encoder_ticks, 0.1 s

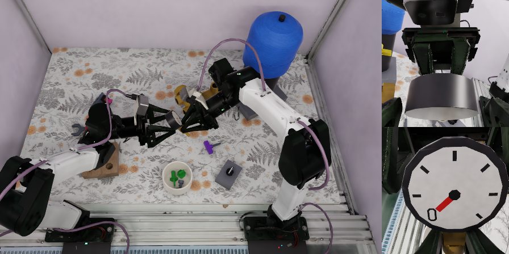R joints 28 103 89 -67 -59 -55, 250 -11 230, -32 80 -50, 92 15 -35, 18. L joints -25 79 31 52 57 -23, 250 31 255, 14 -99 3, -93 -12 35, 75. Camera -161 4 956, 49 -4 -87, -1 -100 4
2370,3215,3066,1288,1372,1427,18,1761,2949,2400,2636,2694,1783,75

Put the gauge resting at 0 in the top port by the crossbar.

2370,3215,3066,1288,1372,1427,0,1746,2961,2401,2657,2670,1785,76
